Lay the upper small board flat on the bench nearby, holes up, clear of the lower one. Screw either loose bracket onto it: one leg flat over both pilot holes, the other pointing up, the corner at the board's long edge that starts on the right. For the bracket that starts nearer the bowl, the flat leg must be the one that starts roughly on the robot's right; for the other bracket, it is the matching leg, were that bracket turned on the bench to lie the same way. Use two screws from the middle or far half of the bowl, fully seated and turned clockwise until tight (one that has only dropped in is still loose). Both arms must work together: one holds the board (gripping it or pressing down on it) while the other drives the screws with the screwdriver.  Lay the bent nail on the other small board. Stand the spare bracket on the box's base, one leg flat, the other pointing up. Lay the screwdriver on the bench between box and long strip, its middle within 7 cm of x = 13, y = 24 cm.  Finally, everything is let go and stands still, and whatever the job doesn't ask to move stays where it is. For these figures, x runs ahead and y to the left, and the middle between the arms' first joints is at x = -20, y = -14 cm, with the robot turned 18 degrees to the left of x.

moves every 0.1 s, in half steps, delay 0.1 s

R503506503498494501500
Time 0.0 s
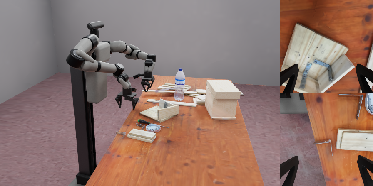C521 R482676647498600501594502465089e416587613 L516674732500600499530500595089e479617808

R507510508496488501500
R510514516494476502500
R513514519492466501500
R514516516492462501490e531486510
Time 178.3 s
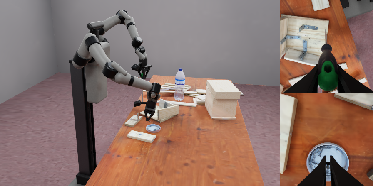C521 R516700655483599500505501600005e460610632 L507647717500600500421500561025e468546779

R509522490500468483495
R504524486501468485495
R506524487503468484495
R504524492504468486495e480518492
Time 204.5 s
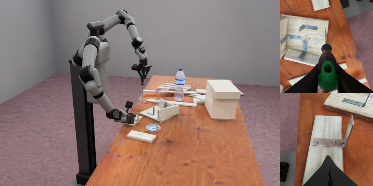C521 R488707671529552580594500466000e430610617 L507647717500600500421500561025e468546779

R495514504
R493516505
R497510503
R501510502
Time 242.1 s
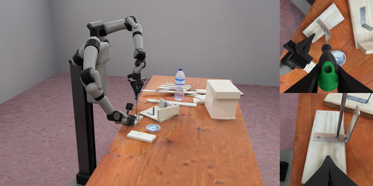C521 R489710672529551581594499467000e431613618 L497662681502600496591500542025e486554741

R494510496 L484516516507536502490
R494510496 L483516517507536502490
R494510496 L484516516506522504490
R494508496 L485516518506508504490
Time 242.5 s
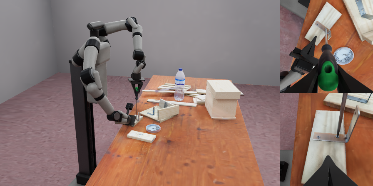C521 R489710672529551581594499467000e431613618 L496662681502600496598499519025e487555740

R494510496 L487516517505502502490
R494510494 L487516517505500502490
R494510494 L485516518506500504490
R494510496 L487516517506500504490
R494510496 L487516517505500502490
R494510494 L487516517505500502490
R494510494 L488516515506492504490
R494510496 L490514514506482504490
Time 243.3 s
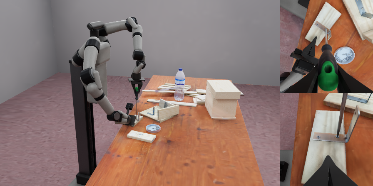C521 R489710672529551581594499467000e431613618 L496662681502600496598499520025e487555740

R494510494 L491512512506476504490
R494510496 L491512510505474502490
R494510494 L492510507505478502490
R494510494 L494506502505482502490
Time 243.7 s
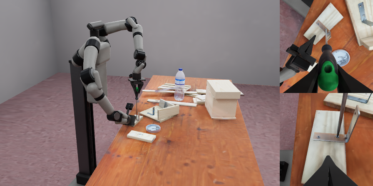C521 R489710672529551581594499467000e431613618 L497662681501600497593500537025e486555740

R494510496 L494504500504490501490
R494510496 L495502498
R494510496 L496502499
R494510496 L496504499
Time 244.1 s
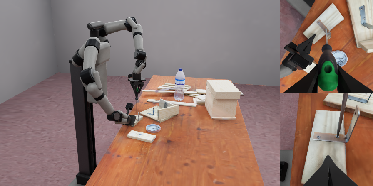C521 R489710672529551581594499467000e431613618 L497662680501600498591500541025e486555739

R494510496 L496492501
R494510494 L494482502
R494510494 L496458501
R494510494 L495438504
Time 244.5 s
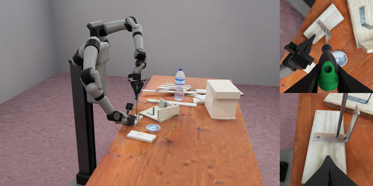C521 R489710673529551581594499467000e431613618 L497661680501600499591499541025e485554739

R493512492 L499450498
R494508494 L504480501
R494510494 L499496504
R493510492 L499496504
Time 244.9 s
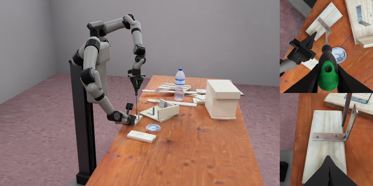C521 R489710673529551581594499467000e431613618 L496654679502600499591499541025e482551740

R494510494 L499496503
R493510492
R494510494
R494510494
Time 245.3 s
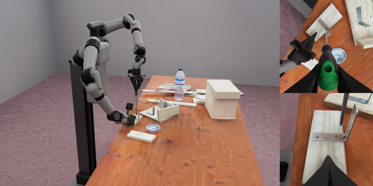C521 R489710673529551581594499467000e431612617 L496654680501600499591499541025e482551740

R494508494
R493510492
R494484489
R495460487
R483432464
R487414434
R485424429
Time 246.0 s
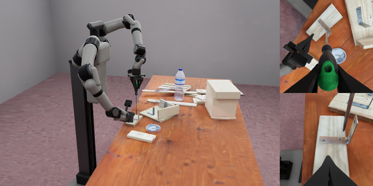C521 R485700668527553581595501468000e427604616 L496654680501600499591499541025e482551740

R484438442
R491462474
R497482491
R501492497
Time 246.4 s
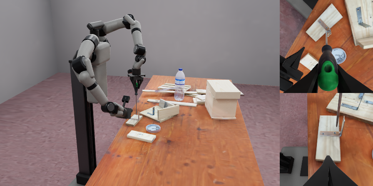C521 R483693661527554580594501467000e422596614 L496654680501600499591499541025e482551740

R502492499
R501492497
R501492497
R501494497
hold
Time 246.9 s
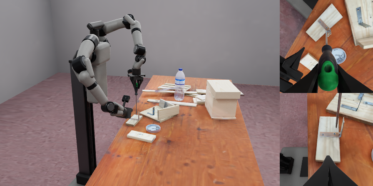C521 R483692661528553580594500467000e422595614 L496654680501600499591499541025e482550741

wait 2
L506490517497490497490
L511480532492482494490
L527466546489472487490
L534458554485466482490
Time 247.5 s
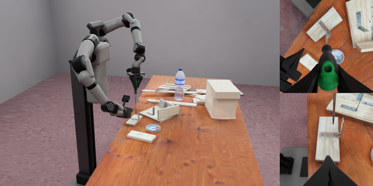C521 R483692661528553580594500467000e422595614 L496652685502600496588500548025e480548746

L533454556485464482490
L533454556485464482490
L534454554485464482490
L531454557485464482490
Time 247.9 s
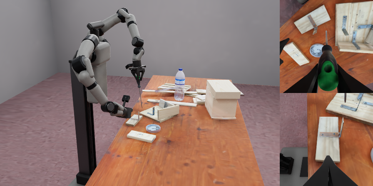C521 R483692661528553580594500467000e422595614 L501643698515598488571497571025e468541763

L533454556485464482490
L532452554485466482490
L530454555485466482490
L531454557485464482490e442520582
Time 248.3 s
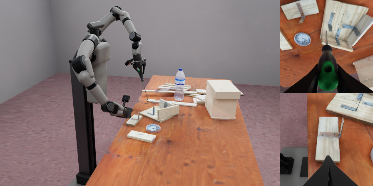C521 R483692661528553580594500467000e422595614 L506635710529595485551498586025e456540777

L526460550488470485490e455526576
L524466543490474489490
L516478520493484492490
L509490507498494494490
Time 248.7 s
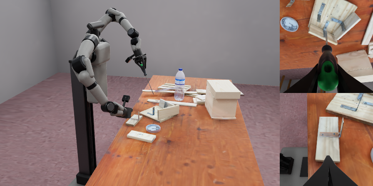C521 R483692661528553580594500467000e422595614 L510629718538591484536501593025e448543788

L504498501
L507498502
L507498502
L507498502
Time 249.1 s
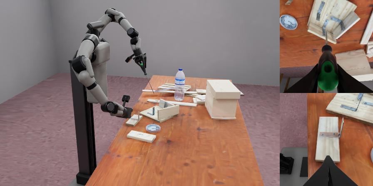C521 R483692661528553580594500467000e422595614 L510629718538591484536501593025e447543788

L505498502
L504498501
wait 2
L507502502e504502501
L524508507497496497490e513504502
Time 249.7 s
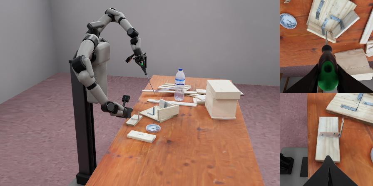C521 R483692661528553580594500467000e422595614 L510629718539591485536500593025e447544788

L545520514494492494490e525510506
L569528522492490490490e539516509
L583542530490490489490e549524512
L587552537489490487490e553530513
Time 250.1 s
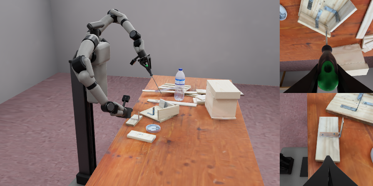C521 R483692661528553580594500467000e422595614 L524633722549586484530500595025e454547790

L589564547488488485490e557536516
L583576555490490484490e557544518
L571586562492494484490e555550519
L557592565494498483490e550554521
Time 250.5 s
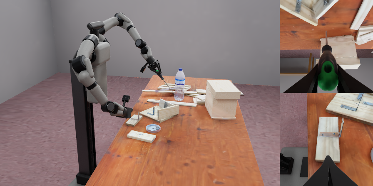C521 R483692661528553580594500467000e422595614 L541644731561578483525501597025e463553792

L540596564495502485490e545556520
L519596559495504487490e538556518
L502592552496508489490e530554519
L486584543497510491490e523550517
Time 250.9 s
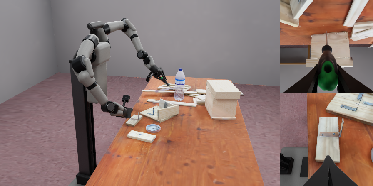C521 R483692661528553580594500467000e422595614 L549661743571568480527500596025e472563796

L477574538496510495490e518544515
L474562528497510497490e511536513
L478544521497508497490e508528510
L483528512497506499490e505518507
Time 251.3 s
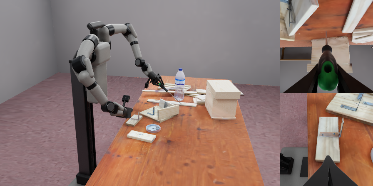C521 R483692661528553580594500467000e422595614 L545675750573563474533500594025e475572799

L492512503e501506504
L497504503
hold
hold
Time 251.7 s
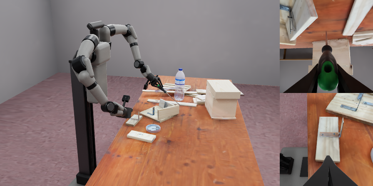C521 R483692661528553580594500467000e422595614 L544676750573563473534500594025e476573799

hold
hold
L498514501501500502490
L496526501
L496532499501500504490
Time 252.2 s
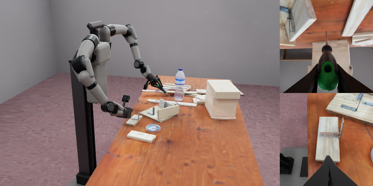C521 R483692661528553580594500467000e422595614 L544678752573563474534500594025e476575799

L495526493e505524509
L494522496503502508490e498518513
L483530512505498515490
L475536513507498519490
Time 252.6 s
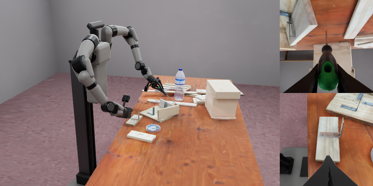C521 R483692661528553580594500467000e422595614 L545681751571565473536500593025e477577800

L477532506507498519490
L481524500505500513490
L483524500505500513490
L479530501506500517490
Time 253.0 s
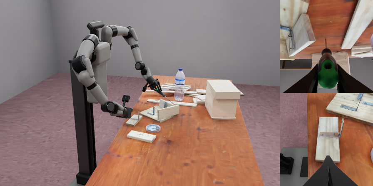C521 R483692661528553580594500467000e422595614 L541686753565572476534500594025e478578800

L477534502507502521490e505510502
L477534502505502521490e505512502
L479524501503500514490
L478526504503500514490
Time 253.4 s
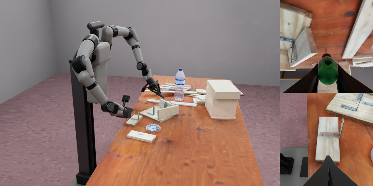C521 R483692661528553580594500467000e422595614 L539691753557579478535501594025e479579800

L478532504507500519490
L479538505507500521490
L479536501507500521490
L483526500505500513490
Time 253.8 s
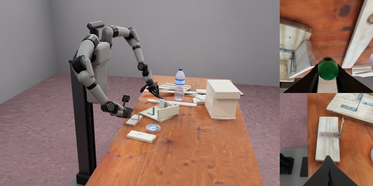C521 R483692661528553580594500467000e422595614 L536696755548586482534500594025e480580799

L485524499505502513490
L485530499504502518490
L483534500505500520490
L480532498506500517490
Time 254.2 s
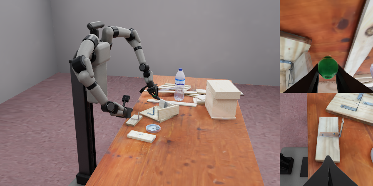C521 R483692661528553580594500467000e422595614 L535700755540590485534500594025e483582797

L482526498505502515490
L483524495503502516490
L484524497503500516490
L484524497503500514490
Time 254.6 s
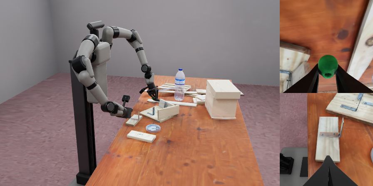C521 R483692661528553580594500467000e422595614 L534704756534593488534500594025e485584795

L486522496504500511490
L486520496504502511490
L486518496502502512490
L488518496501500510490
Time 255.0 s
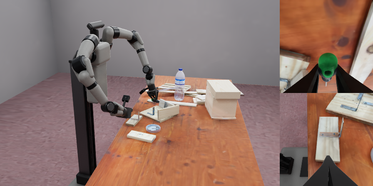C521 R483692661528553580594500467000e422595614 L533707756529595490535500594025e487586794

L487516494501500510490
L487516494501500510490
L487512494501502508490
L488512496501502508490
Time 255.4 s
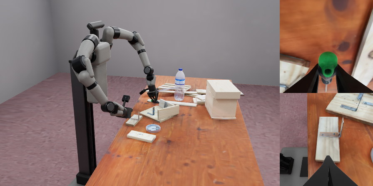C521 R483692661528553580594500467000e422595614 L533709756525596491534500594025e488587793

L488512496501502508490
L489514493503500508490
L487514494501500510490
L487514494501500510490
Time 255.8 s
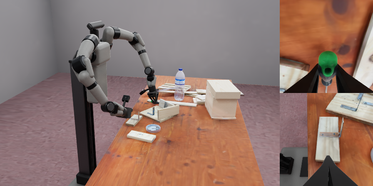C521 R483692661528553580594500467000e422595614 L532710757522597492534500594025e489588792

L489514493503500509490
L488516496503502509490
L490514495501502508490
L490510495500500506514
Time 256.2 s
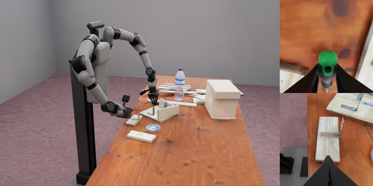C521 R483692661528553580594500467000e422595614 L532713757518598494534500594025e491590790

L489506493499500504505
L492504494
L494502494
L494502494
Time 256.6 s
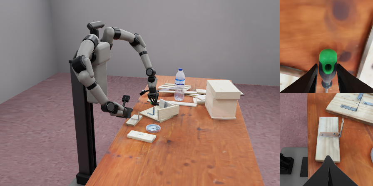C521 R483692661528553580594500467000e422595614 L531713757517598494534500594030e491590790

L494502494
L496502495
L497500497500500500506
L499500498500500500506
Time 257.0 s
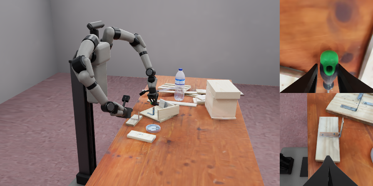C521 R483692661528553580594500467000e422595614 L531713756516598493534501594030e491590790

hold
hold
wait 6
L500480500
L500460500
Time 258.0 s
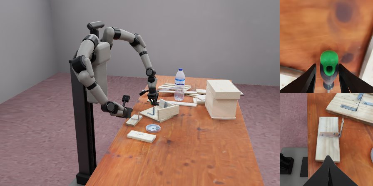C521 R483692661528553580594500467000e422595614 L530713756515599493534501594034e490589790

L503430501
L508414512
L507424513
L505442513
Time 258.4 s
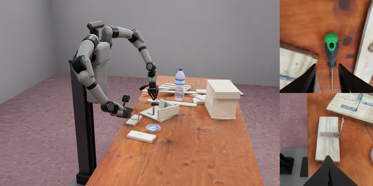C521 R483692661528553580594500467000e422595614 L531698754516598492535502594034e487582792

L500470511
L498490511
L497500510
L496502508
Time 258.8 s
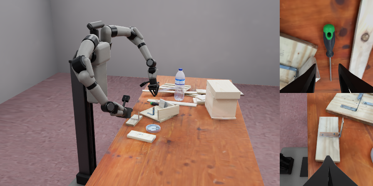C521 R483692661528553580594500467000e422595614 L532694754516598492535502594034e485578794

L496502508
L498500505
L499500504
hold
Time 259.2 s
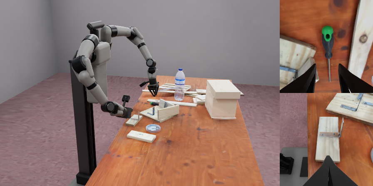C521 R483692661528553580594500467000e422595614 L531695755516598493534501594034e485578794

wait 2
R500500500500500500540
R500500500500500500540
R500500500500500500531
R500500500500500500511
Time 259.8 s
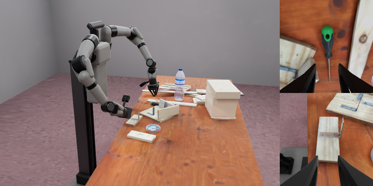C521 R483692661528553580594500467038e422595614 L531695755516598493534501594034e485578794

hold
hold
hold
hold
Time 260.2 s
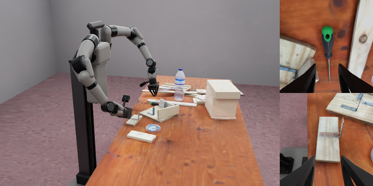C521 R483692661528553580594500467039e422595614 L531695755516598493534501594034e485578794

hold
hold
hold
hold
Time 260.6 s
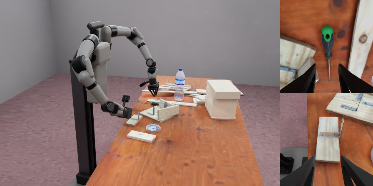C521 R483692661528553580594500467039e422595614 L531695755516598493534501594034e485578794

hold
hold
hold
hold
